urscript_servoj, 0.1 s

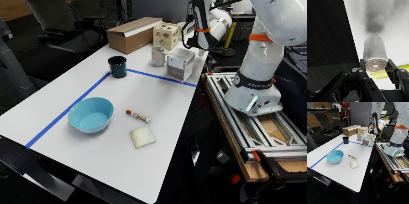R joints -16 42 -57 -154 -11 200 77, 39 -494 77, -29 -50 -82, 83 -55 4, 38. Camera 404 509 535, -3 -73 -68, -100 4 1
servoj([-0.2725, 0.7305, -1.0008, -2.6884, -0.1932, 3.4955, 1.3376])
rq_move(144)

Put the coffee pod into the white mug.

servoj([0.1536, 0.5916, -1.2484, -2.8484, -0.0967, 3.4679, 1.3205])
rq_move(254)
